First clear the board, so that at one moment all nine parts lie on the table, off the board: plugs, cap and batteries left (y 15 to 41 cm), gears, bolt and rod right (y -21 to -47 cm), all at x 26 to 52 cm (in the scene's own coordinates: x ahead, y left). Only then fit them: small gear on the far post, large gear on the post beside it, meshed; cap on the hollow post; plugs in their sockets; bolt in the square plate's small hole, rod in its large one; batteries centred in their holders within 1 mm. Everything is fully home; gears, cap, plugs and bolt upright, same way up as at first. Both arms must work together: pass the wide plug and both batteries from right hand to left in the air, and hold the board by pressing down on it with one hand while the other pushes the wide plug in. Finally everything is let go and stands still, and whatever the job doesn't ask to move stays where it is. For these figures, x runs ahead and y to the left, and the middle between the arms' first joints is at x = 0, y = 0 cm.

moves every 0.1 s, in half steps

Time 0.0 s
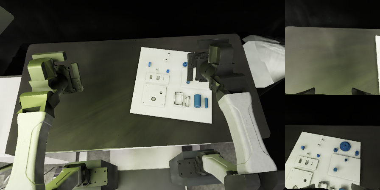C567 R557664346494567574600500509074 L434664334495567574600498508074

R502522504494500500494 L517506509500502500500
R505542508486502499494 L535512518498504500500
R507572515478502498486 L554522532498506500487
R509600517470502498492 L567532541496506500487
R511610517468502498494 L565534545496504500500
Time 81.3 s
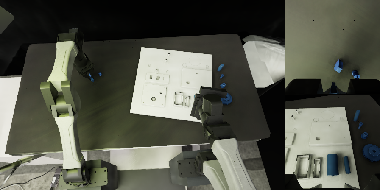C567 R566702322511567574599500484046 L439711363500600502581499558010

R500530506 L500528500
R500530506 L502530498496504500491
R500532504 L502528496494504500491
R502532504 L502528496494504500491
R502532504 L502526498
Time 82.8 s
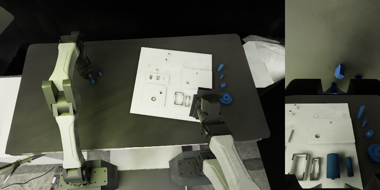C567 R566708324510567574599500487046 L438715362500600500582500557010

hold
hold
R501510510
R503518518
R504522522
R503514518
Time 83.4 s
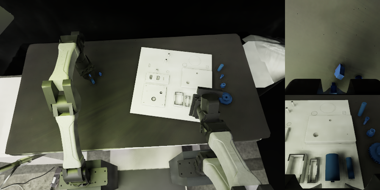C567 R566711325511568572599499486046 L438715362500600500582500557010

R500504522
R500502522
R501506520
R501510518
R501510518
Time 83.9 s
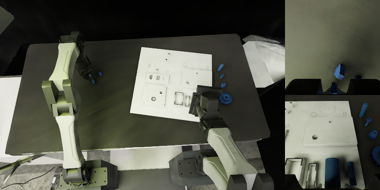C567 R567713328510568573599499486046 L438715362500600500582500557010

R501510518
R501504514
R499500510
R500498506
hold
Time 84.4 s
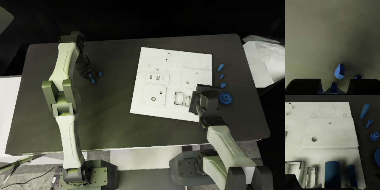C567 R567714330511567574599499486046 L438715362500600500582500557010

hold
hold
hold
hold
hold
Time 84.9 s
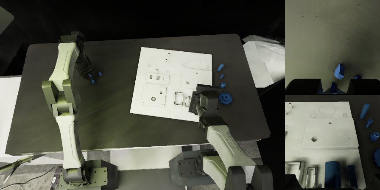C567 R567714330511567574599499486046 L438715362500600500582500557010

hold
R500500500500500500460 L500500500500500500523
R500500500500500500460 L500500500500500500523
R500500500500500500468 L500500500500500500522
R500500500500500498471
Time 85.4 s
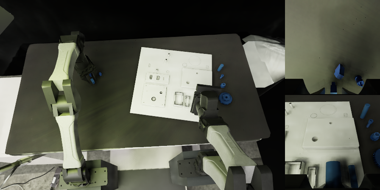C567 R567714330510567574599500487030 L438715362500600500582500557033

R500500500500500498471
R500500500500500500471
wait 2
R500480500 L500480500502500500500
R500462498 L500458500
R480448497502494500490 L506432494508500501500
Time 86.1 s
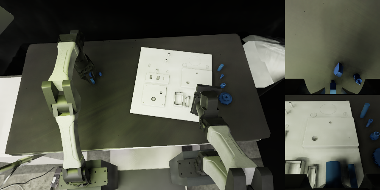C567 R567713330510567573599500487029 L438712363500600502582499557032

R460436499506488502490 L513414489510502501500
R448440498508486503490 L516412479508502499500
R434460491506482502490 L538414467506500500506
R425476487506482502490 L561420458504498500506
R421484486508480505490 L576432451500496500500
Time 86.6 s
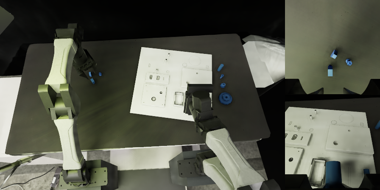C567 R554705329498563577600500503029 L443699360500600506582497557039

R420486490510482505490 L582448444496496502505
R422488491512484507490 L578464441494492502505
R420488492512484507490 L574470439492490503500
R418488496514482507490 L562472446496490504500
R416488498516482507490 L551470458500492504500
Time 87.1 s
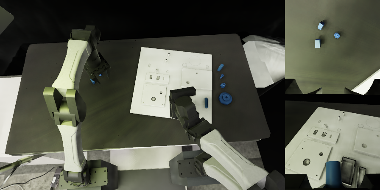C567 R536705326482560578598501521029 L459694351500600502582499558044

R418488500515484509490 L539472463502492504500
R416486500515482509490 L534474468504492504506
R414482502515482509490 L534476466504492504506
R414480502515482511490 L534478468506494504500
R410476504517482511490 L536478470506494502500
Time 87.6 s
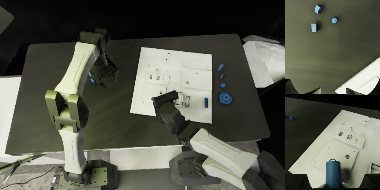C567 R521706323469556577593500537029 L466692346498600501580501560051

R405470505519480513490 L534480474508494503500
R403466507519480513490 L530482476508494503500
R397460511519478515490 L528482476508494503505
R391452512521478516490 L528482478506496502505
R391450512521476516490 L527482480506496502500
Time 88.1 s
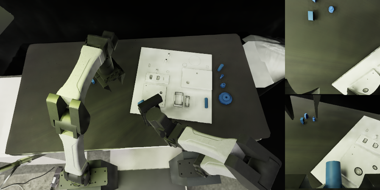C567 R505708321456551574586499551029 L473690341498600503579500561056

R392452520521478516490 L523488480506496502500
R398456529519480515490 L516494477506496502500
R418462528515484513490 L507494480506498502500
R429462533511488513490 L505494484506498502500
R441462536509492511490 L507494490506498502500
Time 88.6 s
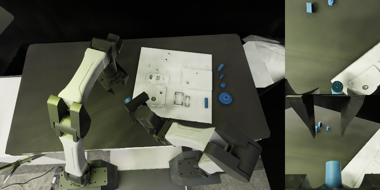C567 R490706324446545572579498561029 L477690338497600503578501562056

R445466540507496511490 L507494488506498500500
R453470535505496508490 L507494488
R468474528503498508490 L503492490
R474478524504498506490 L503490492
R476478522504498506490 L505490492
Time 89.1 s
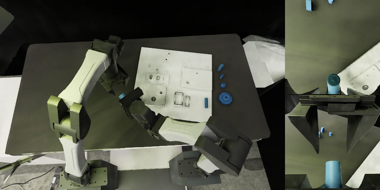C567 R484704329445543572578498562029 L477691338497600503578500563056

R474480524504498506490 L505490490
R474478526504500506490 L505490488
R474478526504500506490 L505492488
R472476526504500506490 L503492488
R477478520502498506490 L503490490
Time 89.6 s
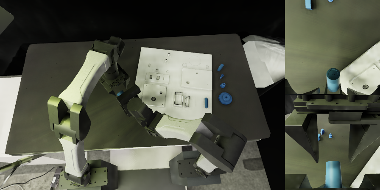C567 R482704331445542572579498562029 L478692337497600503578500563056

R483480517502498506490 L503490492
R487482511 L501490492
R489484509 L501490492
R487484509 L500490494
R487484509 L500494498
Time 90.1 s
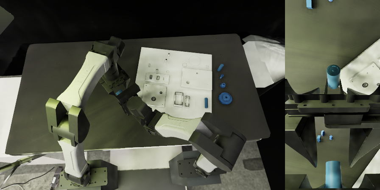C567 R481703332444542571578499562029 L478690336497600505578499562056

R489486507
R494492506 L498504500
hold
hold
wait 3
L500514500
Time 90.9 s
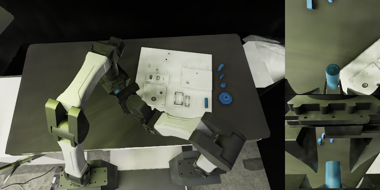C567 R480702333443540571578500562029 L478690336497600506578499563056

L500526502
L498534502
L498532506
L497528510
L497520512502498500500
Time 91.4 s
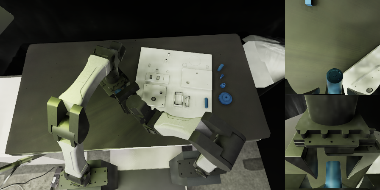C567 R479702333443540571578500562029 L478696335496600504578500563056

L497518512
L497518510
L495524508
L496526504
L496522504
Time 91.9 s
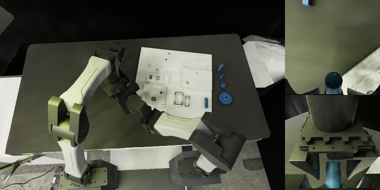C567 R479702333443540571578500562029 L478698336496600505578500563056

L496516506
L496512506
L496510506
L496510504
L496510502
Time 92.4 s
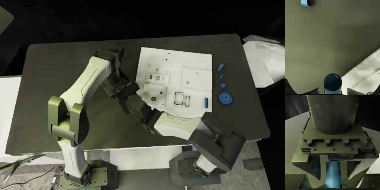C567 R479702333443540571578500563029 L478699336497600506578499563056

L498510502
L498510500
L498510500
L498510500
L498508500
L498504500
hold
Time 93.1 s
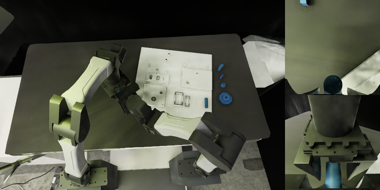C567 R480702333443541571578500563029 L478700336496600505578500563056

hold
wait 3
L500498500500500500460
L500498500500500500460
L500498500500500500460
L502498500500500500471
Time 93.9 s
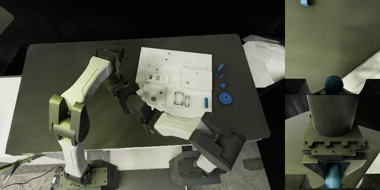C567 R480702333443541572578500562029 L478700336496600505578500563030

L502498500500500500471
L502498500500500500471
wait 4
R500500498500500500520
R500500500500500500520
R500500500500500500520
hold
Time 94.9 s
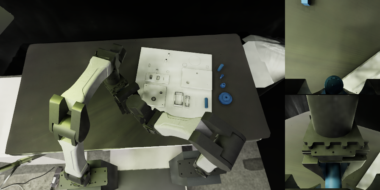C567 R480702333443540572578500562050 L478700336496600504578501563030

hold
hold
hold
R513502481 L487496515
R525502464 L474494530
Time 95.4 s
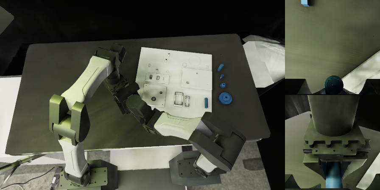C567 R480702333443541572578499562050 L478700337496600504577500563030

R552502450498504500500 L447490534496498496490
R570496443498506500500 L424490529493494491490
R574490449498510502500 L419490512489494491490
R582492468496516502494 L422492502485494487490
R590500478490522499494 L428492499483496485490
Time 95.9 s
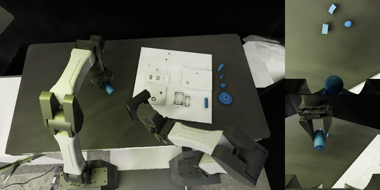C567 R491700325445541573580500560043 L461698345499600501571500571030

R601508483488526497500 L430494499483496483490
R581512490488522497500 L458496493487500485490
R585518490488522495500 L454498493487500485490
R589520486484522493500 L446500494487498483490
R605520483484526493500 L436500501485496481490
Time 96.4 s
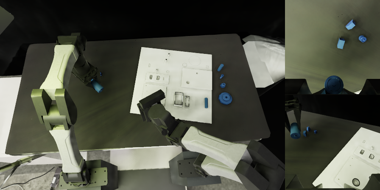C567 R506698324455544578587502550044 L448698346507600494567500574030

R611516484484528495492 L428506501489494481490
R612522482484528493492 L426512501493492481490
R612530478480528493500 L434512495495494482490
R610534476479526490500 L456516499497498484490
R608534474478524492500 L474522502499502488490
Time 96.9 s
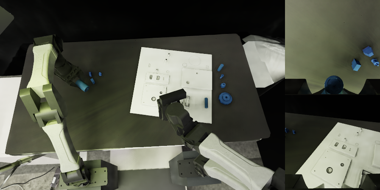C567 R526695324471548583595503532036 L431701347515598492559498581030

R602536471478522492500 L486526501497504490490
R598538469478520492500 L498524502497504490490
R597540467478518492500 L500524504497504492490
R594540469478518492500 L502522502496504494490
R592540468478516492500 L500520502498502496490
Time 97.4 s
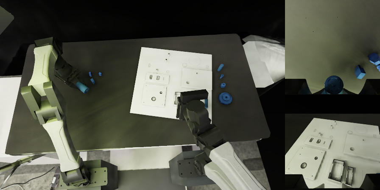C567 R546696323488554584599503513036 L431706348518598488560499580030

R588540468478514494500 L500520500498502496490
R574538469480510495500 L500520500
R570534471482510497500 L500524500498502496490
R568530473482510497500 L500530500
R560526478484508499500 L500530498496502496490
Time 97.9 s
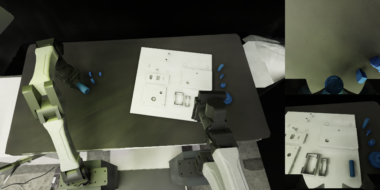C567 R565699320503561579600501496036 L430708348518598487560500580030

R557526484488506499500 L502532498
R549524491490504499500 L502530496
R542520495492504499500 L502528496
R528522504 L502526494
R517520513500498500500 L502526496
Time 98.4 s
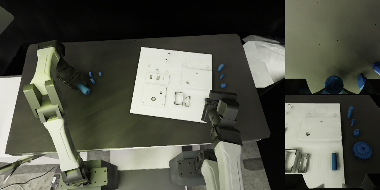C567 R575704318509568573599499488036 L430711348518597487560500580030

R513518521 L502524494
R511516519506498498500 L502522496
R505516516506498498500 L502520494
R501518514506498498500 L502520494
R499522514 L502520494
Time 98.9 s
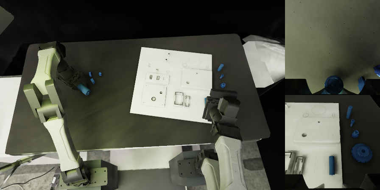C567 R578707321510568573599499488036 L430713349518597487560500580030

R499522512 L502518494
R499522512 L502518494
R499514510 L502518494
R497510508 L503516492
R498506504 L503514492
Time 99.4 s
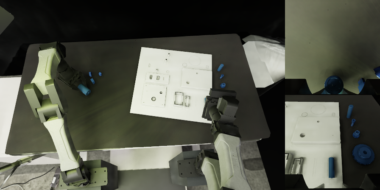C567 R578709323510568573599499488036 L430714349518598487560500580030

R496508502 L503514492496502496490
R496510500 L503514492
R496510498 L503512492
R496508498 L502506494
hold
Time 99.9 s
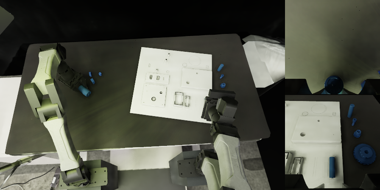C567 R578710323509567573599499489036 L430716348520597485560500580030

hold
hold
hold
hold
hold
R501510508
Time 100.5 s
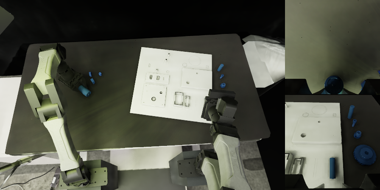C567 R577710323509566574599499489036 L430716348520597485561500580030

R501516518
R502522522
R503516518
R505510518
R505506520
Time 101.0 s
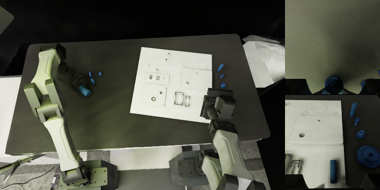C567 R577713326508567574599499490036 L430716348520597485561500580030

R505510520
R505512516
R505512516500500500500
R505510514
R503508510
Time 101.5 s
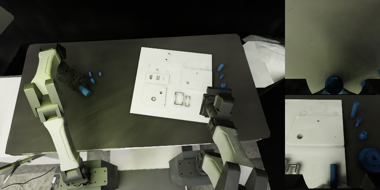C567 R577715328508567574599499490036 L430716348520597485561500580030

R503502508
R504500506
R504502502
R502502502
R502504500
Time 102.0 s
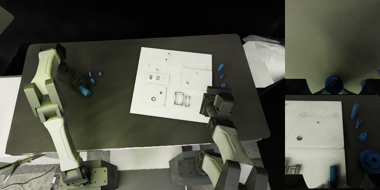C567 R578715329508567574599499490036 L430716348520597485561500580030

hold
hold
R502498502
R502498502
R502498502502500500464 L500500500500500500522
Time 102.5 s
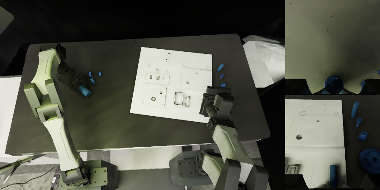C567 R578716329508567574599499490029 L430716348520597485561500580030

R502498502502500500464 L500500500500500500522
R502498502500500500478 L500500500500500500521
R500500500500500500488
R500500500500500500488 L500498504
R500498500500500500488 L500498504
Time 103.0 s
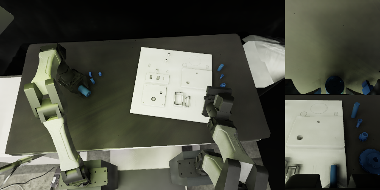C567 R577716329508567574599500490012 L430716347520597485561500580049

L498498504
L498498504
R500480498 L498480504
R498460498 L500462504506500500500
R478434496502494500490 L504426502510502501500
R456414497504490500490 L510396499516502501500
R429438489504484502490 L530384496520504505500
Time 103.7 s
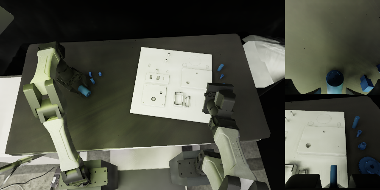C567 R574705331505562578600499494012 L430711347520597486561499580049

R413474480500482506490 L546384497524506508500
R414508470496482506490 L561398494519510509500
R418520470496484506490 L577432483509512511496
R418518472498486504490 L582460476501512512500
R421514476500486504490 L578474473497510514500
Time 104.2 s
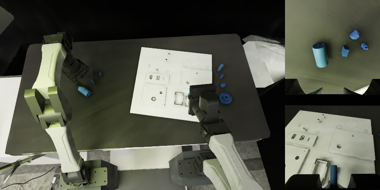C567 R556702329490560579599501511012 L442697347515599495567494574042

R421508482504488504490 L576470475501508514500
R425504489508488505490 L574464479507506515500
R424502493510488505490 L572460479511506515500
R422500496512488505490 L561460484513506513495
R420500498512488505490 L549466487513504513495
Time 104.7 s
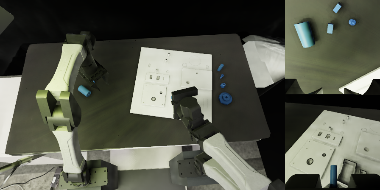C567 R536703325475557578596502529012 L460693343507600494574499568040

R422498498512488505490 L539472493513502511500
R422496500512488507490 L533476492513502511500
R420492500514488507490 L534474494513502509500
R416490502514486507490 L536472495513502509500
R412484504515484509490 L537472493514502507500
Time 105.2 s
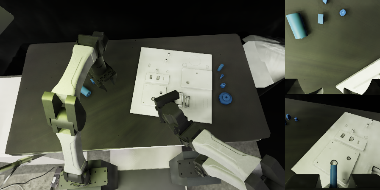C567 R520705323464554576591500542012 L467692341501600497576501565041

R409476508517484511490 L533474492514502507500
R405468511517484513490 L530474494514502505500
R399462513519484513490 L527474492514502505500
R397462511519482513490 L527476492512502505500
R399466509519482513490 L527476492512502505500
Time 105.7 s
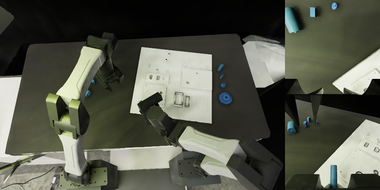C567 R504705322454549573585500553012 L473691340498600500578501563041

R403470517517482511490 L523480490510502505500
R406470525515484509490 L517484489510500503500
R422470527513488509490 L509484491510498501500
R436470532511490509490 L507484490508498501500
R449476535508494507490 L506484494508498501500
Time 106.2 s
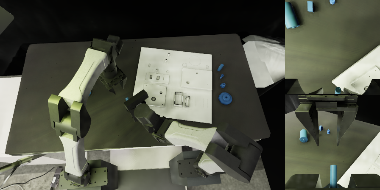C567 R489703325446543572580499560012 L476692338496600501578502562041

R455484535506496504490 L508484495508500501500
R462488531504496504490 L509484493508500501500
R476490522 L506482494508500501500
R482490521 L504480496510500499500
R483490519 L504480496510500499500
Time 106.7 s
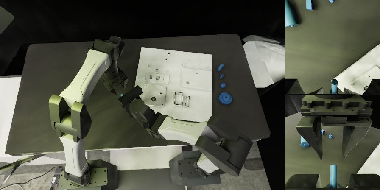C567 R483702329444542572579499562012 L477692337496600501578502562041

R480490521 L504482494508500499500
R478492521 L504482496508500501500
R480492521 L506482496508500501500
R480492521 L506482494508500501500
R485492517 L504482494506500500500
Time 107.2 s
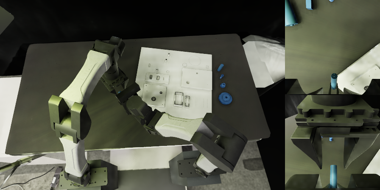C567 R480702333444541572579500562012 L478692337496600502578502562041

R489494511 L502482496506500498500
R491496507 L502482496508500499500
R492496505 L502482496508500499500
R492496505 L502480496506500498500
R492494505 L502480500506500500500
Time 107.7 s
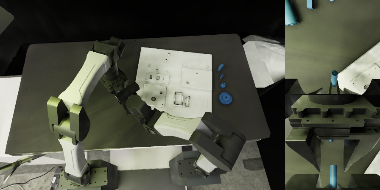C567 R480702333444541572579500562012 L478692336496600503578501562041

R494494506 L502488500
R496494504 L502494500
R498496504 L500496502
L500496502
hold
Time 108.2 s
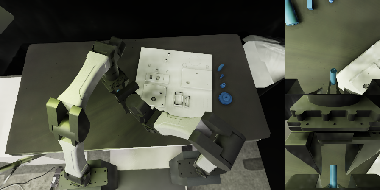C567 R479701334443540572578500562012 L478691336496600505578500562041

hold
hold
hold
hold
hold
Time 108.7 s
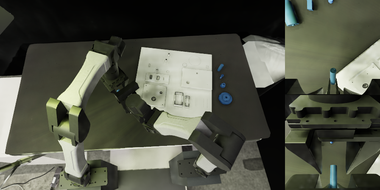C567 R479701334443540572578500562012 L478690336496600505578500562041

hold
L496514502
L494526504
L494536504
L494542504
L496540504500498500500
